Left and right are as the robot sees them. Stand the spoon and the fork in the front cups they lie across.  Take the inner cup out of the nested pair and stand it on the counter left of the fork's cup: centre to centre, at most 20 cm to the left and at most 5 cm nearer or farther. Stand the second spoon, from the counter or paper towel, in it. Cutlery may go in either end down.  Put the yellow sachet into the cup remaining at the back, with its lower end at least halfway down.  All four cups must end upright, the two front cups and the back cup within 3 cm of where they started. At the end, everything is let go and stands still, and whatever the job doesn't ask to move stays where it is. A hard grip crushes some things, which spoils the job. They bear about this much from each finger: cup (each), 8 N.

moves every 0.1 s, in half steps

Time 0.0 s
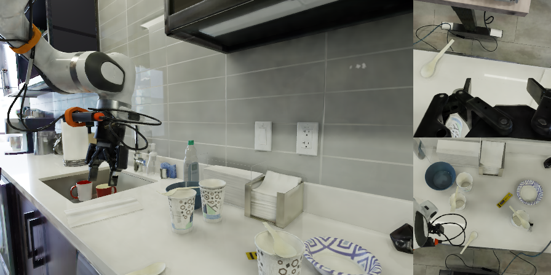C506 R431548399489597478417503555088e401441307

R527498513502502499464
R555496527505504496464
R577494537506504495466
R595492547506504495477
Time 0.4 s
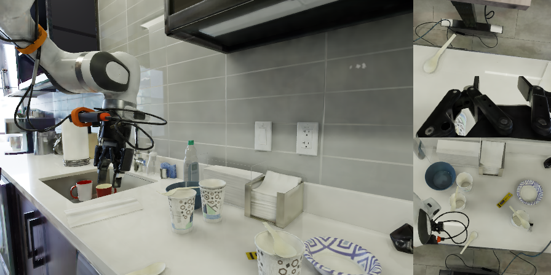C506 R436548401489598481418502557060e402441309

R600490550506502495487
R601490552506502495500
R601492555506502495500
R601492555506502495500
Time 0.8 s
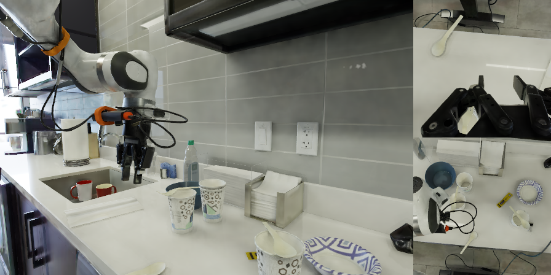C506 R449547407491598485420502560052e407442314

R599490553506502495500
R599490553506502495500
R602490554505502494500
R599490553505500494500
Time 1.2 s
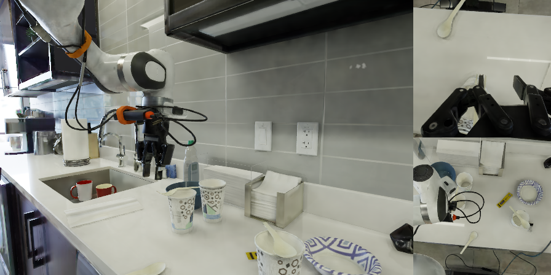C506 R462546414493599489422501562052e412443320

R601490555507500492500
R603490555508502494500
R602490554506502495500
R604490552505502494500
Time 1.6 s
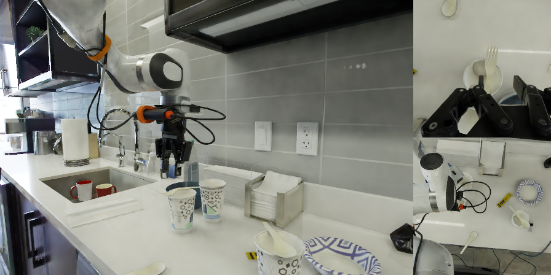C506 R475545420495600494424500564052e418446325

R604490552505502494500
R598492552505500494500
R577494543504500495500
R567494537504498495500
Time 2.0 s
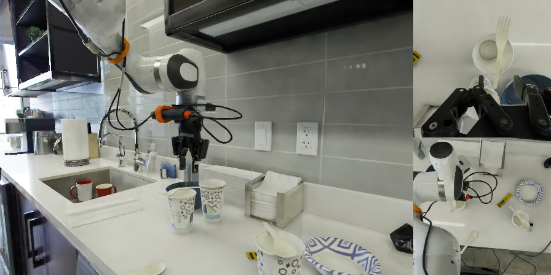C506 R487544426496600497425500566052e424448330

R561492532504498495500
R556490528504498495500
R553490525
R548492521
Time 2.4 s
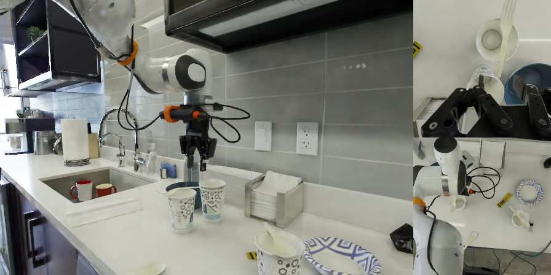C506 R492544429497600499425499567052e427450333

R542494519501498494500
R538494517
R535494514
R535492514500498497500
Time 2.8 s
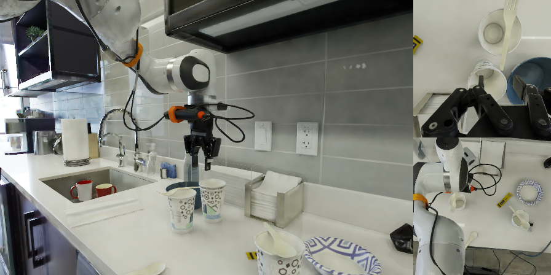C506 R496544431498600500426499567052e429452335

R534494512
R529494509
R522494506
R518494504
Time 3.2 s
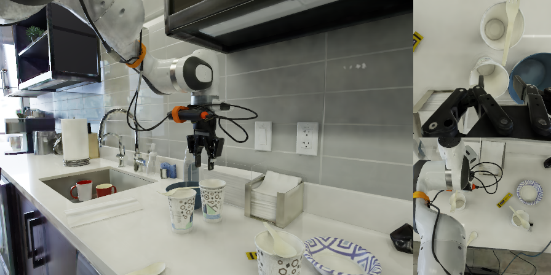C506 R498543432499600500426499567052e430453336

R515494504
R513494500
R506496498
R503498498
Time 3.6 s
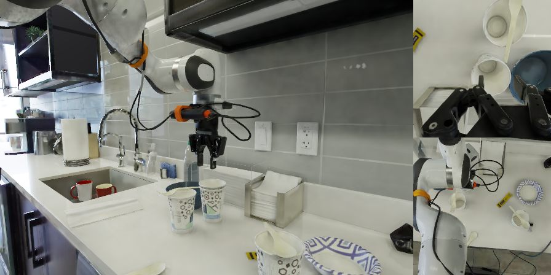C506 R500543433499600500425499566052e431453337

hold
hold
hold
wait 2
R508524507
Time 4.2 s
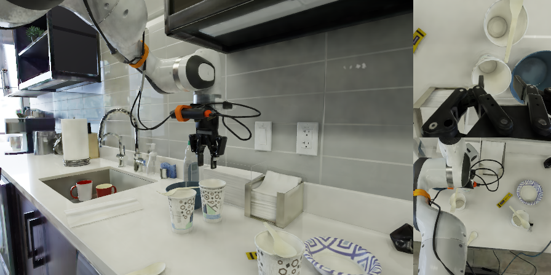C506 R500543432499600499425500566052e431454337

R517542512
R523556518
R523548520
R520544520
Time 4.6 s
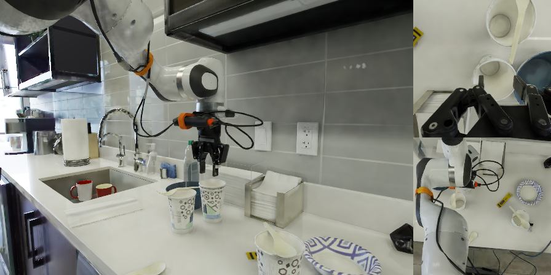C506 R501549433498600498425500566052e433456339

R516536518505502496500
R514530515505502496500
R512526513505502496500
R510524510505500496500
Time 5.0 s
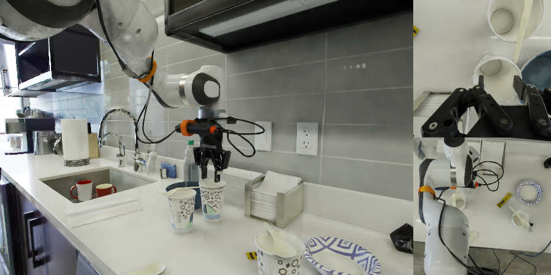C506 R503554434498600498425500566052e435458341

R507522510
R507522510
R506522508
R505522506
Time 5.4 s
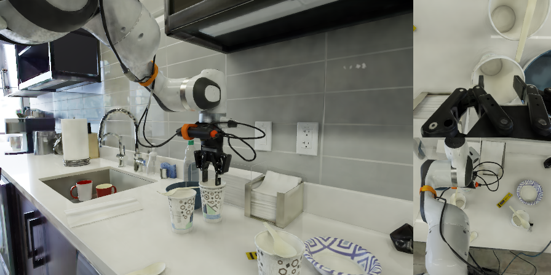C506 R504557435498600498425500566052e436459342

R505516506
R504510505
R502506503
R502502503
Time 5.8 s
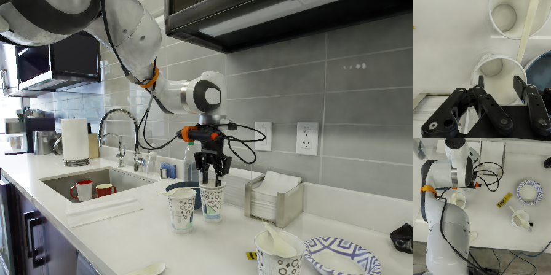C506 R504558435498600498425500566052e437459343

R502502503
hold
R499504498
R498502497
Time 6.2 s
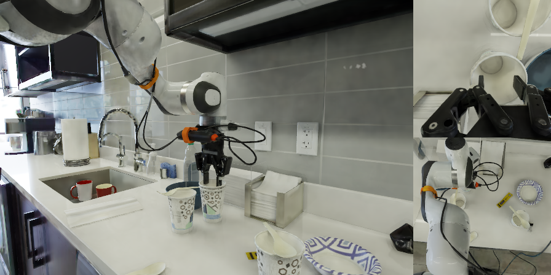C506 R504559436500600500425500566052e437459343

R496498495
R496496495
R499494496
R498494497
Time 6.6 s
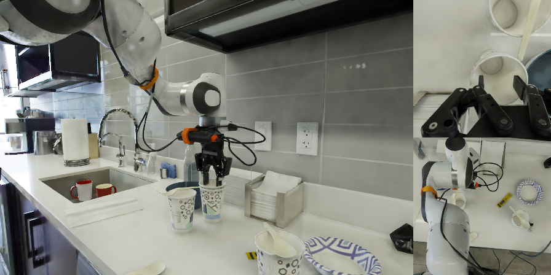C506 R504559436500600500425500566052e436459343

R498494497
R498496497
hold
hold
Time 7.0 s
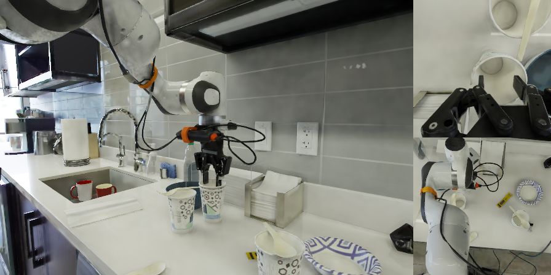C506 R504558435500600500425500566052e436458342

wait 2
R501508502
R501512502
R501518502
R502522503
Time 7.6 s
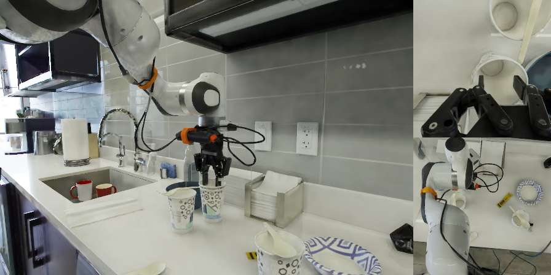C506 R504560435500600500425500566052e436458342

R504524505
R505524506
R504530505
R504534505
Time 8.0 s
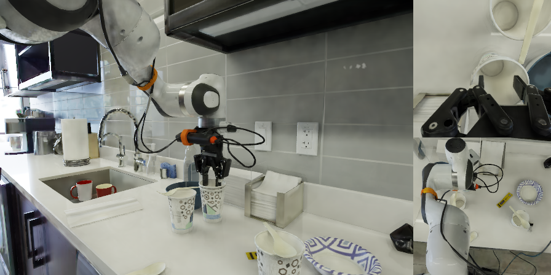C506 R504560435500600500425500566052e436458342

R502532503
R502530503
R502510503
R502490503
R502478503
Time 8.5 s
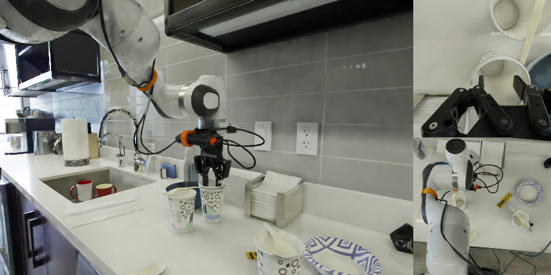C506 R504561435500600501425500566052e436458342

R502466503
R502456503
R501452502
R500462503
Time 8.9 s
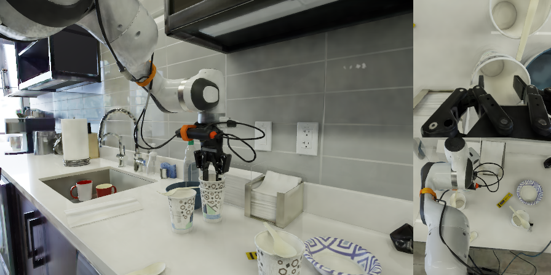C506 R504557435501600501425500566052e435457341

R500476503
R501488504
R501496504
R501498504
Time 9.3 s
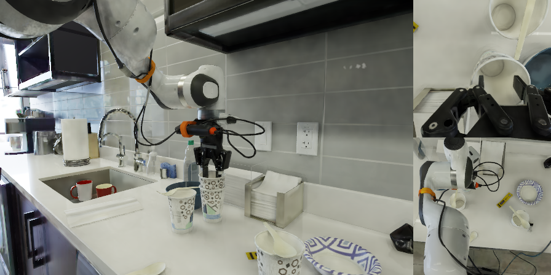C506 R504554435501600501425500566052e434457340

R502498506
R502500509
R502504509
R502506509
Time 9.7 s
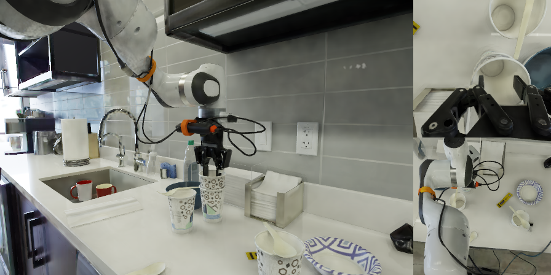C506 R504553435500600500425500566052e435457341

R500506507
R498504504
hold
R496498501
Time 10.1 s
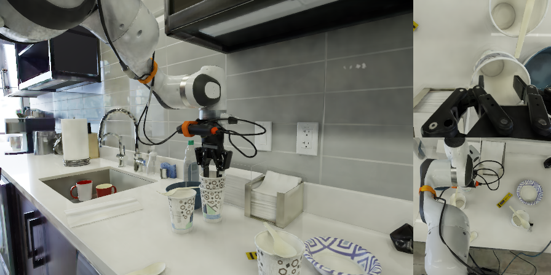C506 R504554435500600500425500566052e436458342

R496496501
R497496500
hold
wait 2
R498454497
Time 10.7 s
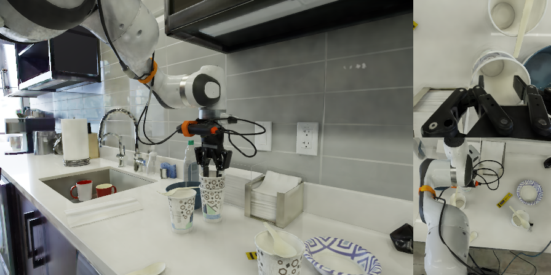C506 R504554436500600500425500566052e435458341

R498410497
R499378498
R497364500
R470390500
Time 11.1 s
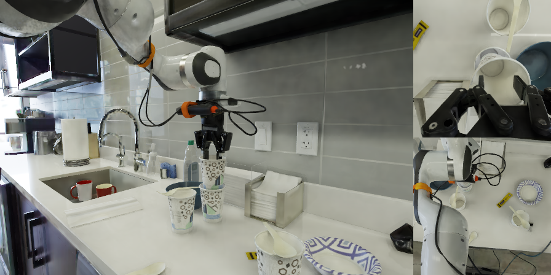C506 R504537436500600500425500566052e433456340

R445422503
R419464505
R405488506
R398504501
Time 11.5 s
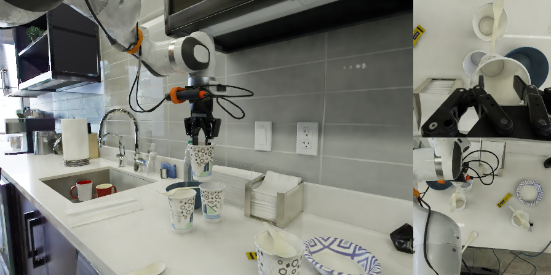C506 R494529438499600500423499564052e429453337

R396508495499506498500
R397506492500508497500
R400504492502508496500
R402508493502508496500
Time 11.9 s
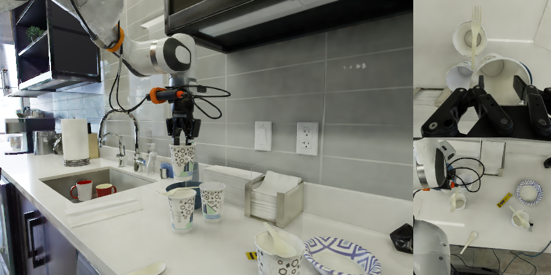C506 R478530439498600498423500564052e423450335

R404516494505508496500
R406520495505506496500
R416542495505506496500
R425558493505506496500
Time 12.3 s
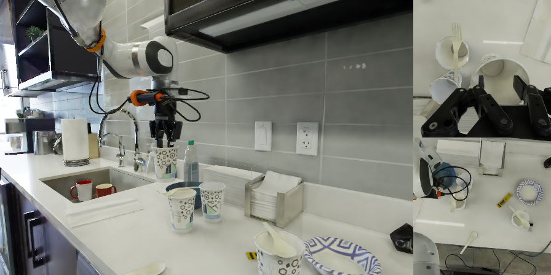C506 R466531440498600498423500564052e419448332

R435572493505508496500
R452586493505508496500
R465592493505508496500
R477590492505506496500
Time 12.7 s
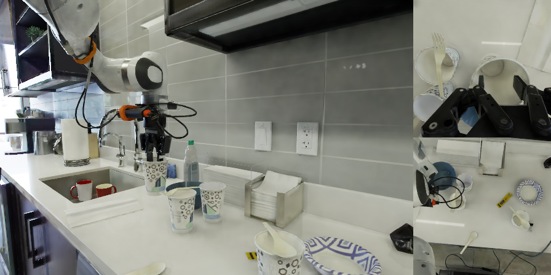C506 R456544440498600498423500564052e417447332

R485570494503506498500
R492564496502506496500
R496556501504506495500
R498554504504506495500
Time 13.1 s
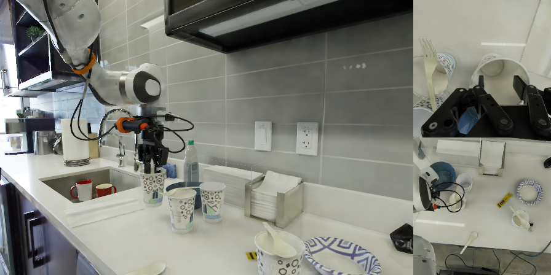C506 R455552439498600498424499565052e418448333

R500550503504506495500
R501544502504506495500
R501536502504504495500
R501532502504504495500
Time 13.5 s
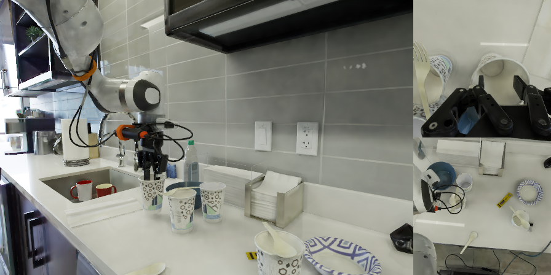C506 R454558439498600499424499565052e418448334

R501530502504504495500
R501530502501504494500
R501530502501504494500
R502524503502504493500
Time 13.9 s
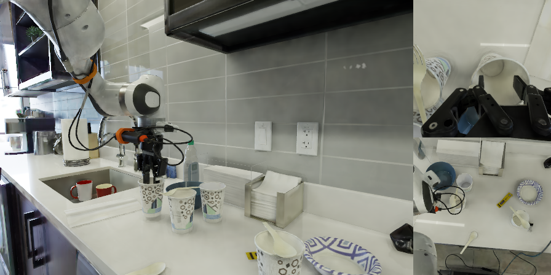C506 R454560439497600498424499565052e419449335

R505520504502504493500
R506514501502504493478
R506512501502504493478
R506512501502504493481
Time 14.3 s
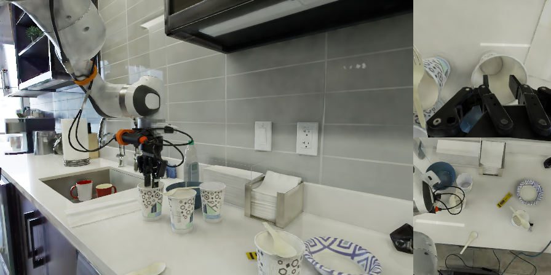C506 R454561439497600499424499565039e419449335

R506512501502504493491
R503510500502504496500
R500500500500500500500
R500500500
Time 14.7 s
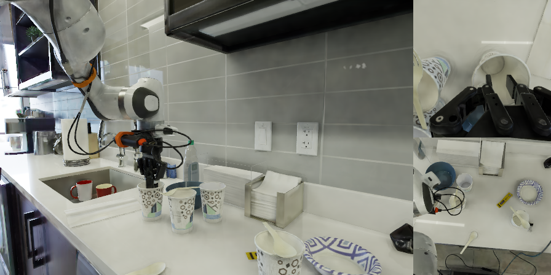C506 R454562439499600499425500566030e419449335

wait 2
R500452497500500500500
R500404493
R496402461498508501494
R492414429498514504494
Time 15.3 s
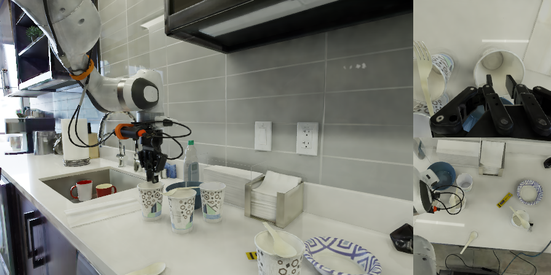C506 R455554439501600500426500567026e417447332

R486440404496518505500
R487466415498514507500
R485484406498516507500
R482494399498518507500
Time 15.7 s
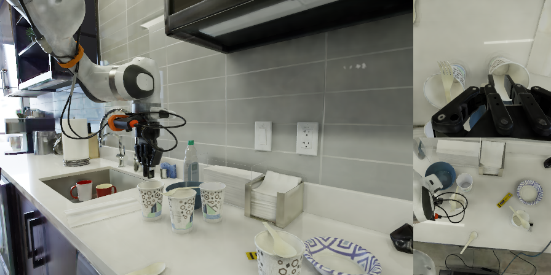C506 R454549428500600499431501572024e412444323

R482498389496522508500
R484496408498518507500
R484498408500518507500
R481504404500518507500
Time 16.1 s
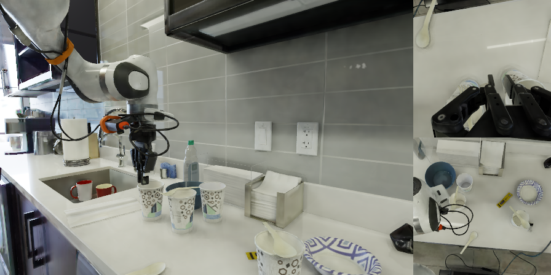C506 R453550418498600497436501577024e408442316

R481512397500520507500
R485510416502516506500
R485516419504516505500
R485524419504518505500
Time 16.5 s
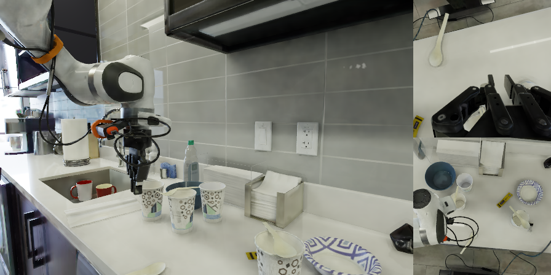C506 R451554404496600495443502582024e404441308

R484532412504520505500
R486526428505516504500
R486528428505516504500
R486530424505518504500
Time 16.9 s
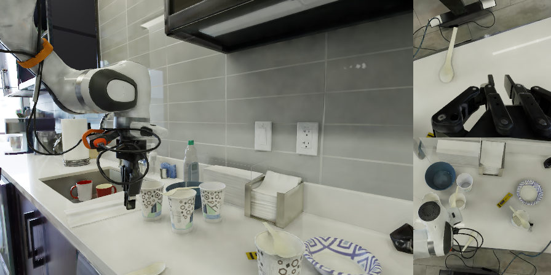C506 R450560393495600495449502586024e400441303

R485536416504520505500
R487526432505516504500
R489528431505516504500
R488530430505518504500
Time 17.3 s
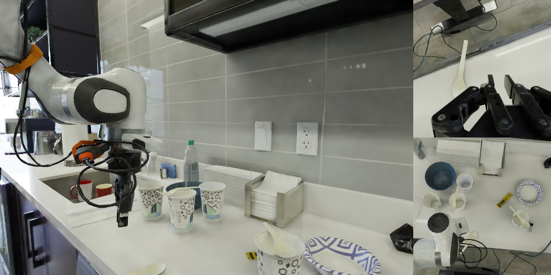C506 R449566383493600494455502589024e397442298

R487534422504520505500
R488528434505516504500
R490524443505516504500
R489520451505514504500
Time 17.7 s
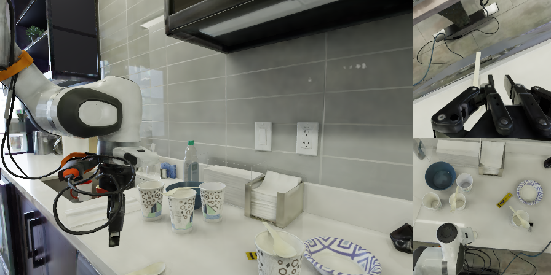C506 R448571374492600494461502592024e394442295

R491516457505512504500
R493514463504512502500
R495510469504510502500
R495506474504510502500
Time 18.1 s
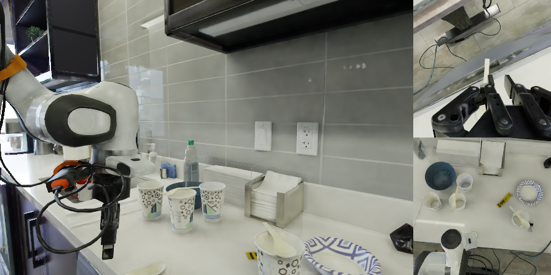C506 R447575368491599494465503594024e392443292

R496504478507508502500
R497504480507508502500
R497504482507508502500
R497504482504508502500
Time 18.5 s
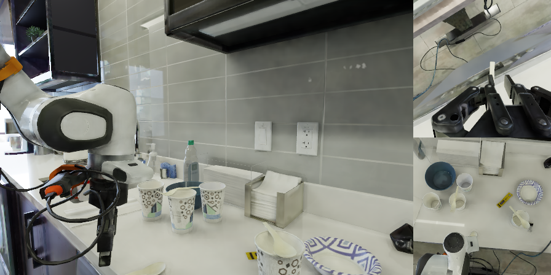C506 R447576365491599495467502594024e391443291

R498500487504506502500
R497498492504504502500
R498496497504504502500
R499494498504504502500
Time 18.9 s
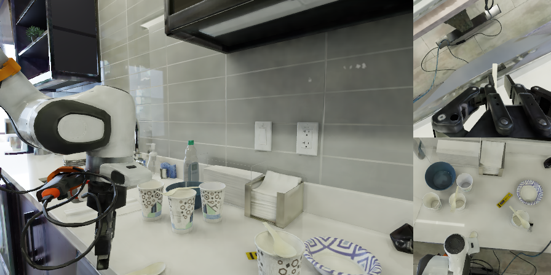C506 R446577364491599494468502595024e391443291

R499494498504504502500
R499494498504504502500
R499496498504504502500
R499496498
hold
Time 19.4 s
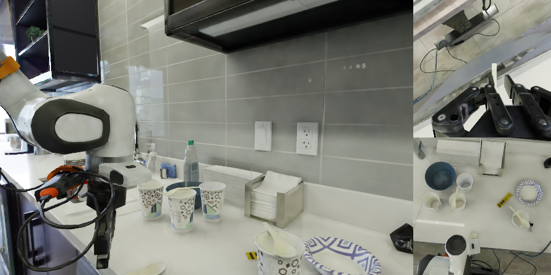C506 R446576364490599496470501595024e390444290

hold
hold
hold
hold
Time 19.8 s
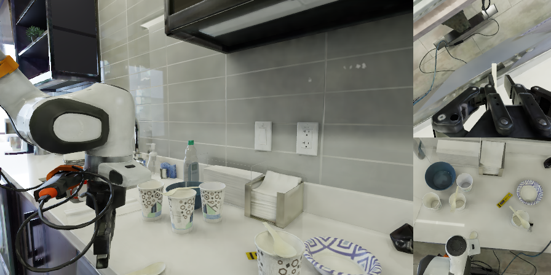C506 R446576364490599497470500596024e390444289

hold
hold
hold
hold
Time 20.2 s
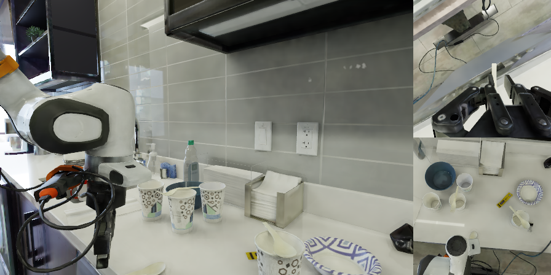C506 R446576363490599497470500595024e390444290

R497522500
R497540500
R498554501
R500546503
R499544506
